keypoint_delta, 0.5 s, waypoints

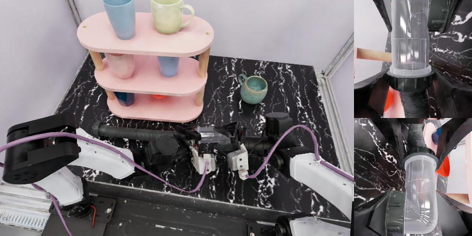R 129 634 347, -92 33 22, -16 -82 54, 63. L 63 648 367, 78 26 56, 12 83 -55, 65. Camera 767, 0 83 56, 100 0 0

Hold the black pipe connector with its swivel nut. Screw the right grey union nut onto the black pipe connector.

R501506499500493504506523500 L501498498499498501506505492
